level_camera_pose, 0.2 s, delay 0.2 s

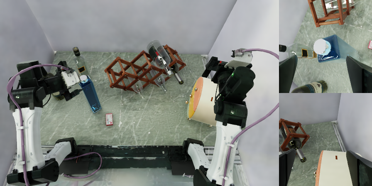R 353 525 454, 22 11 97, 98 1 -22, 87. L -250 608 431, 65 42 63, 42 50 -76, 86. Camera 947, 3 85 52, 100 -4 0
R588631364522511597598501478087 L438652358565542563542550424086

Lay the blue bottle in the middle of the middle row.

L427666357578528556554515417086
